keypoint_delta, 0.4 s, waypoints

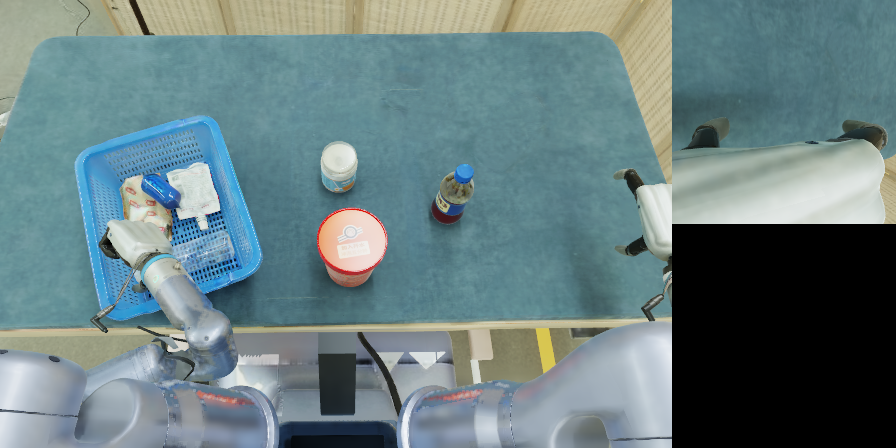R 463 667 343, -12 88 45, -6 -46 89, 104, tips -5 74 138, -12 162 141, -21 84 90, -36 87 74, -51 84 64. L -348 782 290, -33 93 -13, -37 0 93, 61, tips 12 86 128, 30 138 148, 29 83 90, 42 89 75, 56 85 62. Camera 841, 1 90 43, 100 -1 0

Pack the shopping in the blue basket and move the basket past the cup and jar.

L501533501502499494497499504t500500500i500500500
